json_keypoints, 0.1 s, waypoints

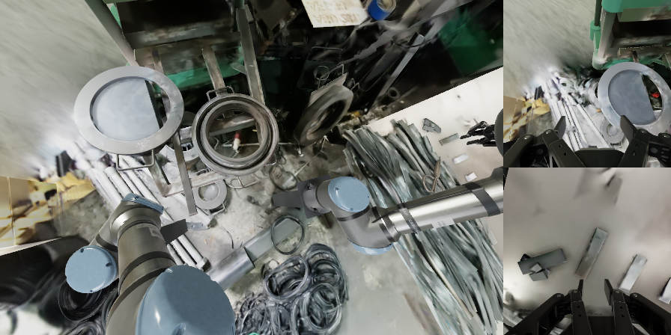R 68 -1164 84, 2 3 -100, -85 -52 -3, 38. L 370 447 405, 44 -1 -90, 0 -100 1, 88. Camera 72 2 759, 16 -16 -97, -26 -96 12
{"right": {"points": [65.5, -1167.4, 203.8, 93.2, -1149.0, 84.9, 43.6, -1179.5, 82.9]}, "left": {"points": [317.1, 448.2, 513.1, 370.1, 392.9, 406.1, 370.1, 500.5, 404.7]}}

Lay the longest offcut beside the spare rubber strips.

{"right": {"points": [138.1, -1133.9, 208.6, 159.5, -1101.9, 91.2, 125.8, -1150.1, 86.8]}}
